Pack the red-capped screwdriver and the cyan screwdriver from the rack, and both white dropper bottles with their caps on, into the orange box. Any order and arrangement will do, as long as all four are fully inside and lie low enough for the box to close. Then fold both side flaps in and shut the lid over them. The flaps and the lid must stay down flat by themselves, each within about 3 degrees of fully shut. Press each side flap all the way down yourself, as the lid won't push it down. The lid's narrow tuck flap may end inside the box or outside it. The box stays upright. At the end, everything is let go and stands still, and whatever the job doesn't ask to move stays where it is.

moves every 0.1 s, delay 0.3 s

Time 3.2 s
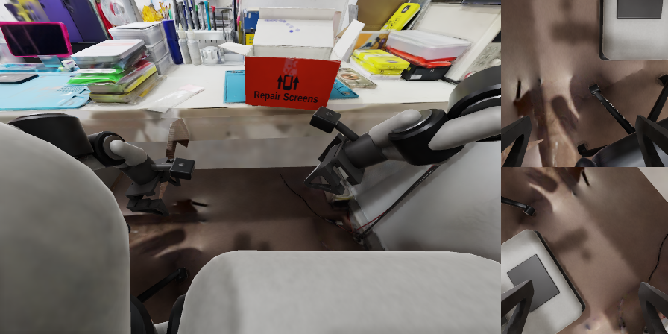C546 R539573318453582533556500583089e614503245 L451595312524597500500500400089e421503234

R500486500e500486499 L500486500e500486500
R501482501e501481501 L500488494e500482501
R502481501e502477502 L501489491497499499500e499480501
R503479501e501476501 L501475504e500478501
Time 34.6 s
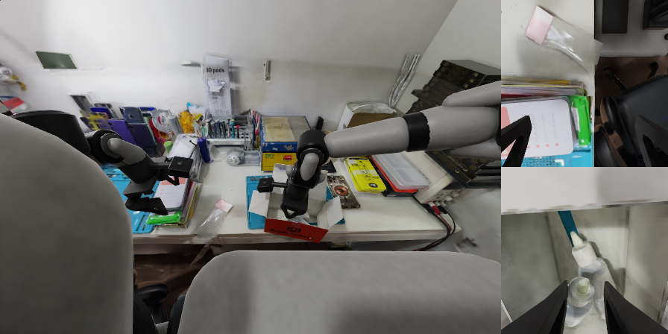C546 R528622316495599491529510595030e588525294 L446595312524597499500499400089e416503234

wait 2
R501490501
R501481502
R501461503
R502446506
R497440519503503503500
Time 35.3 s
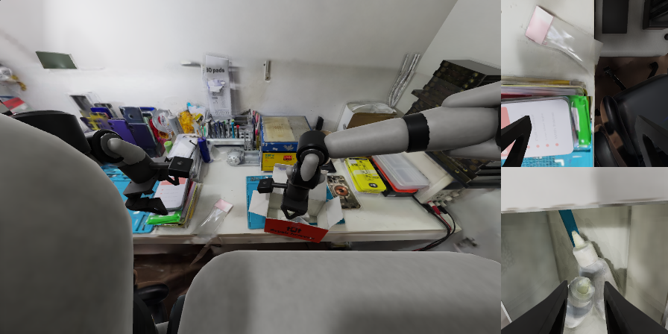C546 R528622316495599491528510595030e588524294 L446595312524597499500499400089e416503234

R493444528505505506500
R485462542508509510500
R478478552511512514500
R475491560513514516500
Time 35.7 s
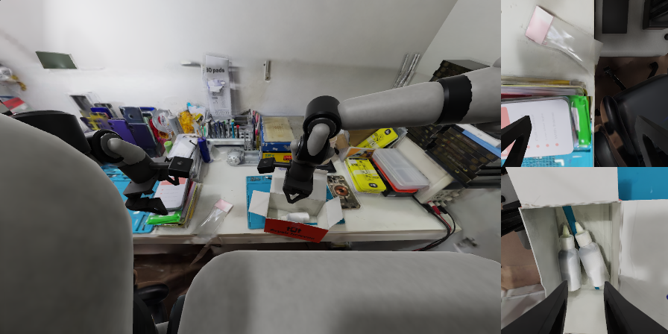C546 R526600322490599495530508595030e590514290 L446595312524597499500499400089e416503234

R473495557512513516500
R470495559512513517500
R469494558512513517500e493531518
R470495558512513517500e490533518
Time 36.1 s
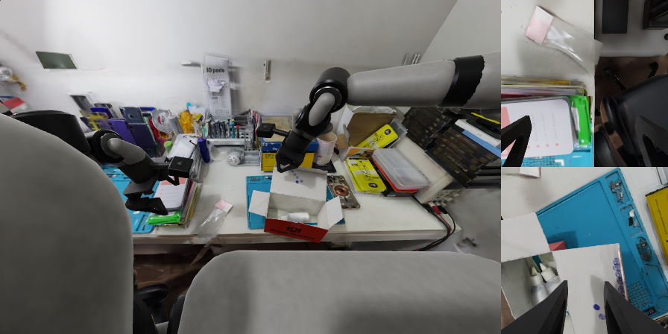C546 R518594346472595516546499589030e590516291 L446595312524597499500499400089e416503234

R469497558512512517500
R471497559512512517500
R470495560512513517500
R470498556511512515500
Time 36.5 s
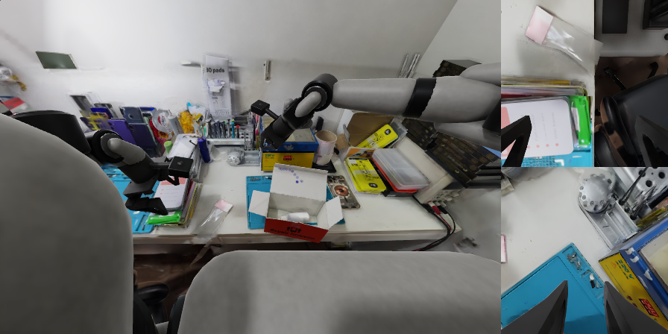C546 R508592367457583536560496580030e587526297 L446595312524597499500499400089e416503234

R469503552510510513500
R470511540506506509495
R472516530503503505495
R478513517
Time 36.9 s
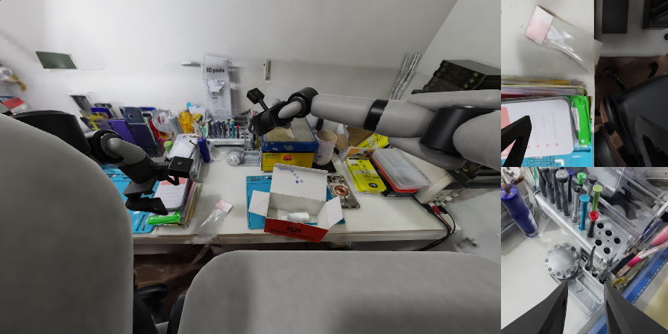C546 R496591394448562559574498567030e575539304 L446595312524597499500499400089e416503234

R484507509
R492500504
R498498503
R499498501
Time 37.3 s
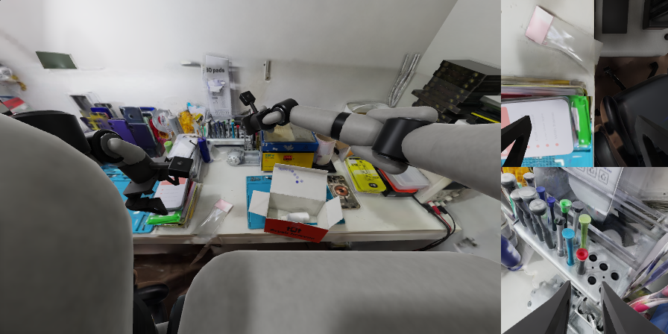C546 R489597402448559562576498565025e565545308 L446595312524597499500499400089e416503234

R499498501
R499497501
R499497501
R499498501
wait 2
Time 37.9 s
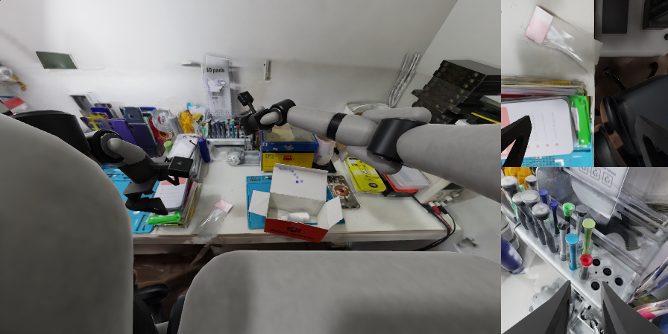C546 R488598403448558562576499565025e563545308 L446595312524597499500499400089e416503234

hold
R497503504
R494507509
R489511512
R485513511
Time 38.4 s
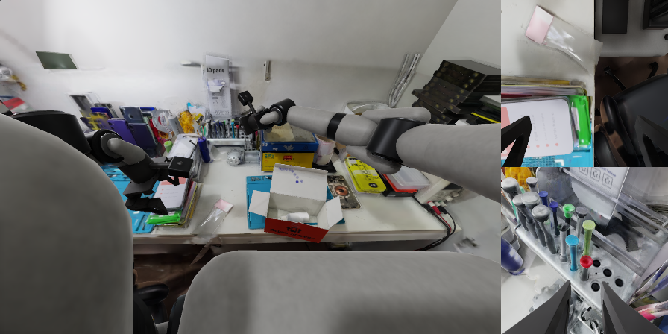C546 R488598404448558562576499565025e561545308 L446595312524597499500499400089e416503234

R486509507
R488506503
R494502502499499501495
R498501501499500500495
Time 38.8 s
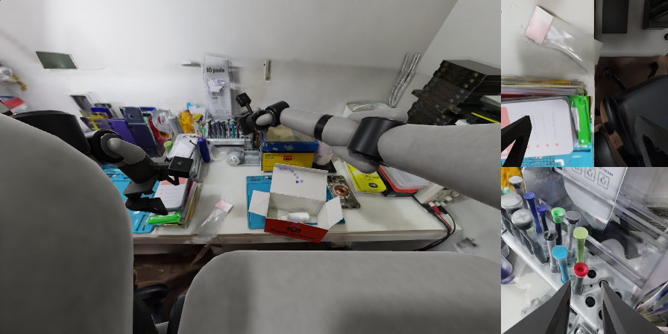C546 R485602408448558563576498565025e554546309 L446595312524597499500499400089e416503234

R501500500500500500490
R501500500500500500490
R501500500500500500491
R500500499500500500494
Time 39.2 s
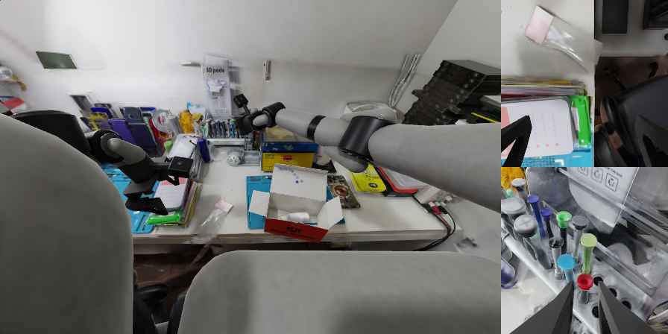C546 R483603409447558562576500565017e550546309 L446595312524597499500499400089e416503234

R500500499500500500495
R500500500500500500495
R499499499500500500505
hold
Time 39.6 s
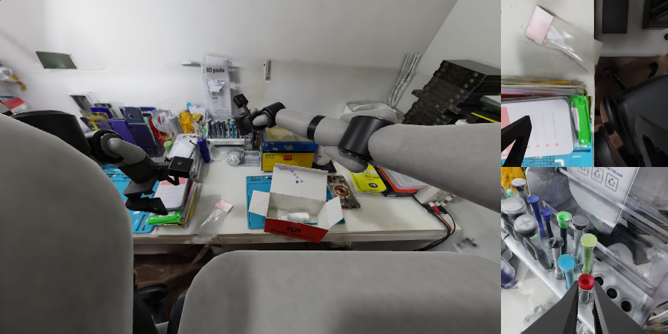C546 R483603409447558562576500565012e550546309 L446595312524597499500499400089e416503234

hold
hold
hold
R500493500
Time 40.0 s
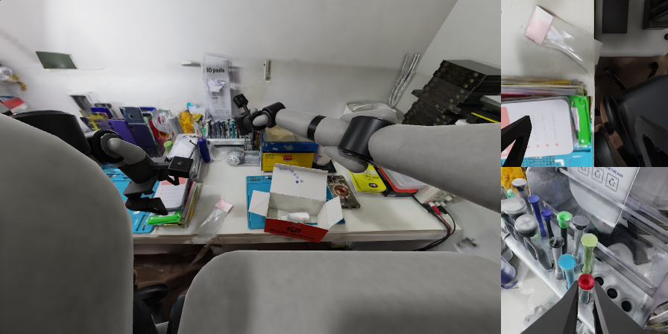C546 R483603409447558562576500565012e550546309 L446595312524597499500499400089e416503234

R500488501
R499476500
R500466501
R500451498501499499500
R504447496500499498500
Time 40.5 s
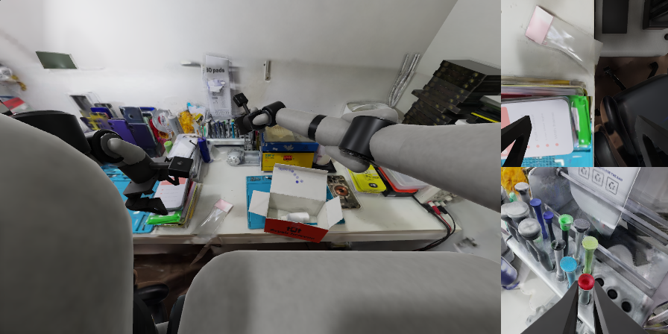C546 R483601409447558562576500565012e551545309 L446595312524597499500499400089e416503234

R512448481498496494500
R523456468495494490500
R533471455493492486500
R539483449493492484500e543474486
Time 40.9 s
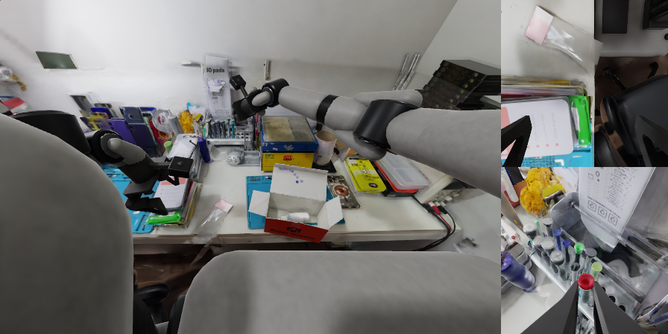C546 R481581404445560558573500568012e558536309 L446595312524597499500499400089e416503234

R539493443492490483500e540476483
R538495442491490483500
R538499441491490483500
R535497441491489484500
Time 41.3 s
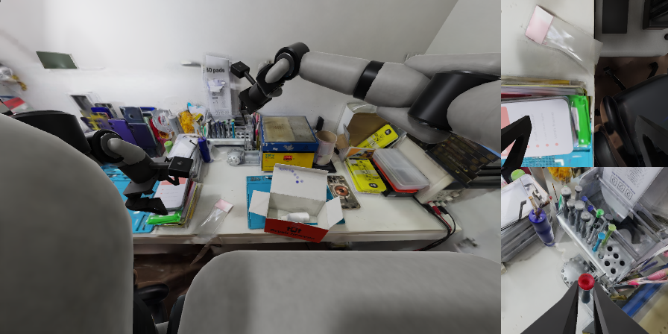C546 R491573386451574546563494577012e571526305 L446595312524597499500499400089e416503234

R534504440490489484500
R536507441491490484500
R534510439491489484500
R534511440491490484500
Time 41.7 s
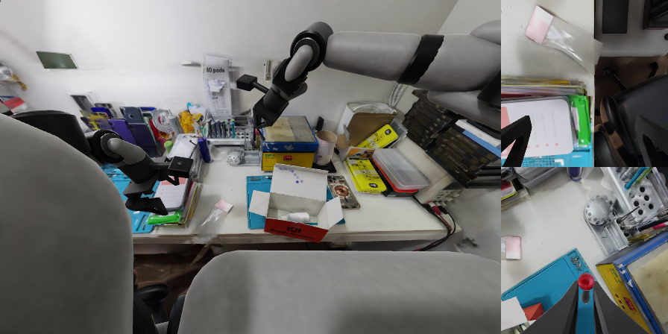C546 R506574358467591526547491588012e583515297 L446595312524597499500499400089e416503234

R534511443491490484500
R534511443491490484500
R528516453493491487500
R523521462495493489500e500488489
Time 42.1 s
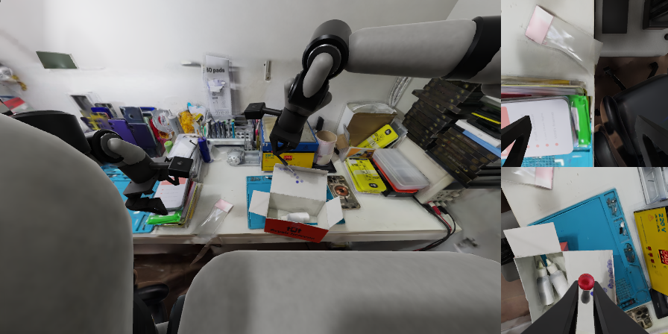C546 R517579336482598511532495595012e588509290 L446595312524597499500499400089e416503234

R514519481497497494500e496489493
R504512495
R498502503
R501501502
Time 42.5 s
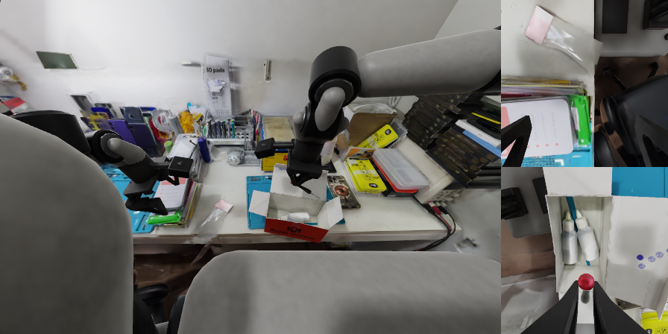C546 R528588317500600499521501598012e590506285 L446595312524597499500499400089e416503234

hold
R501500502
hold
R501500502
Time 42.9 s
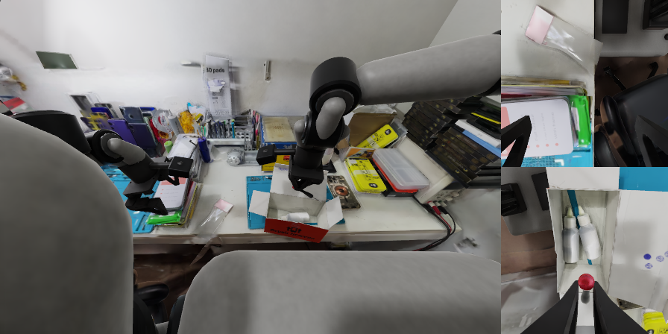C546 R528589317500600501520499598012e590505284 L446595312524597499500499400089e416503234

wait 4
R500509499
R500518499
R500533498
R499543498
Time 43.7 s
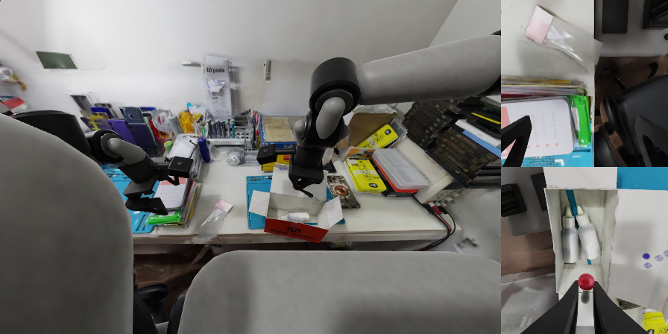C546 R529590317500600501521499598012e590505285 L446595312524597499500499400089e416503234

R499549497e493526518
R498548498e492528517
R498537501
R498529502
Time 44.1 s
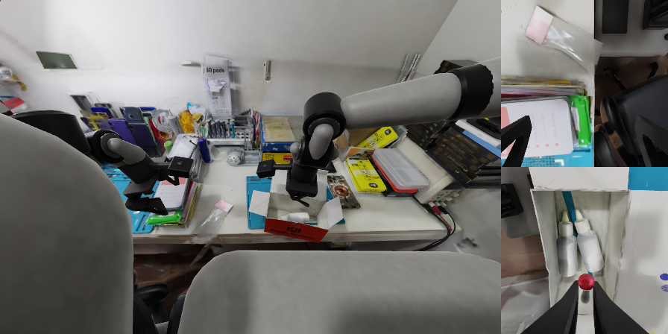C546 R529604316501600500521500598012e589512289 L446595312524597499500499400089e416503234

R499523502
R500520502
R500515501
R500511502
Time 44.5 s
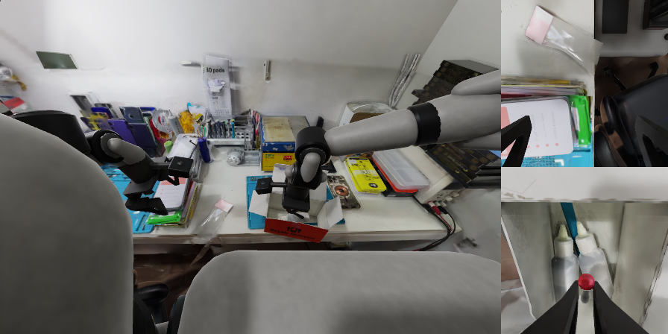C546 R528618316500600499521500598012e587521294 L446595312524597499500499400089e416503234

R500505503502500499514
R500502504502500499512
R500500503501500500508
R500499501
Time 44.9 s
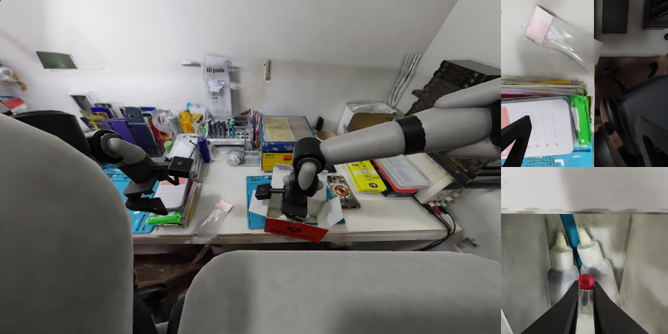C546 R528624316501600500521500598015e586525295 L446595312524597499500499400089e416503234

hold
hold
hold
hold
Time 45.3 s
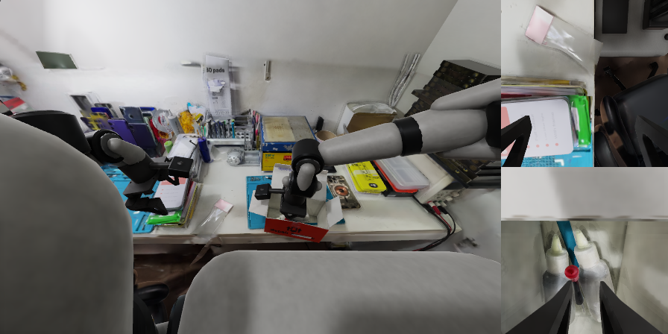C546 R528624316501600500521499598023e586524295 L446595312524597499500499400089e416503234

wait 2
R500490500
R500480501
R499459500
R501443502
R495438513502502503500
R490442524504505506500
R482460541507508512500
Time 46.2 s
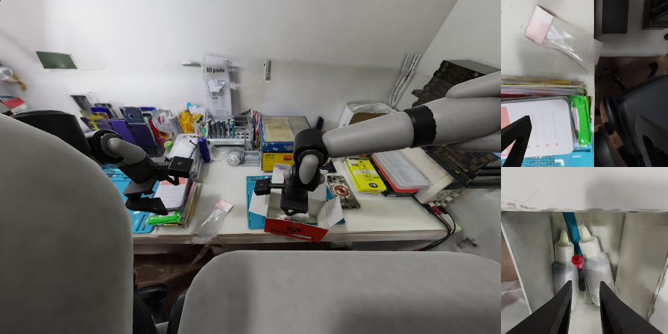C546 R527615316500600500520500598023e587520294 L446595312524597499500499400089e416503234

R476477552508511516500
R473491560509513518500
R472495560509513518500
R467495560509512519500
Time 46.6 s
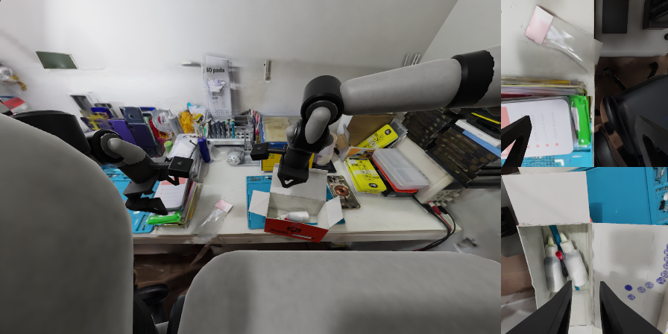C546 R520594331485598510530494595023e588511290 L446595312524597499500499400089e416503234

R467494560509512519500
R468494559509512519500e489533519
R467495559509512519500e486536519
R468496560510512519500
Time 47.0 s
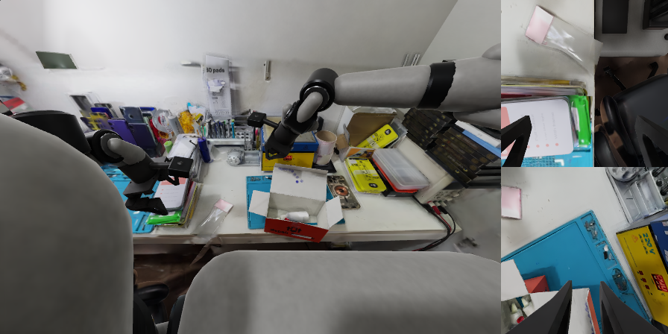C546 R510591357465589529548491587023e586520296 L446595312524597499500499400089e416503234

R468497560510512518500
R467498558509510517500
R466500554508509516500
R467510541505506511500
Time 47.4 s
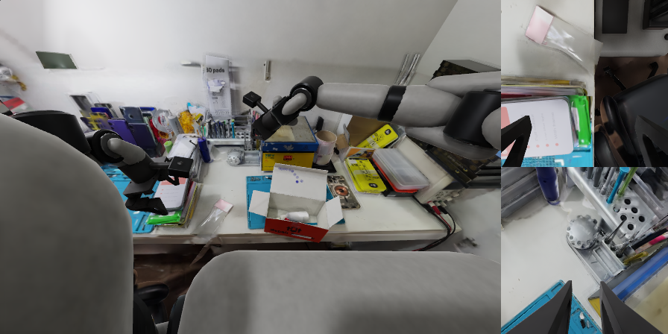C546 R499589379451574545563494578023e580531302 L446595312524597499500499400089e416503234

R468518530502502506500
R474515517500500503500
R482508509
R489501503
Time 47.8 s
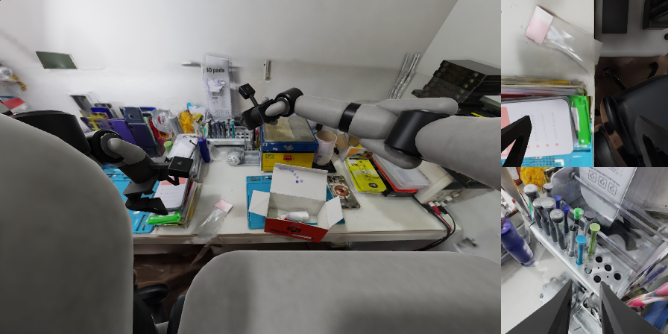C546 R487593401446560559573498569023e566542308 L446595312524597499500499400089e416503234

R497499502
hold
R500498501
R500498501
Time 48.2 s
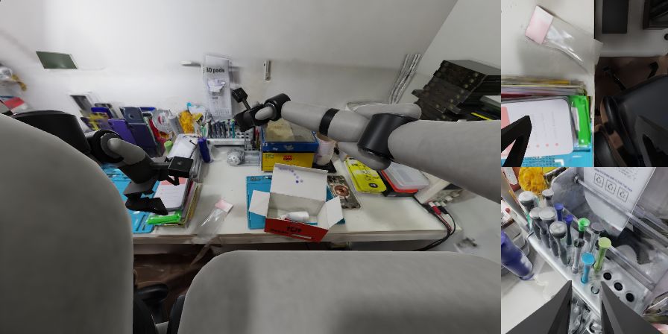C546 R483595403445559559573499569023e558544309 L446595312524597499500499400089e416503234

R500498501
R500498501
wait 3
R496503505
R492507510
R487511512
R482512510500499501500
